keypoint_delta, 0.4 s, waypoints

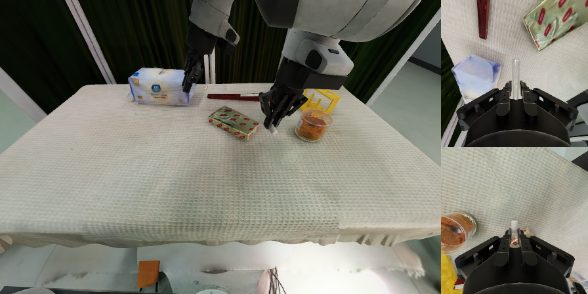R 142 266 343, -16 99 -4, -95 -17 -27, 13. L -104 228 481, -42 90 -9, 27 3 -96, 19. Camera 337, 0 73 68, 100 0 0

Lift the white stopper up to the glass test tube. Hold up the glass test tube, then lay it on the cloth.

R489444512506498487554504468 L467434492564500458548502401
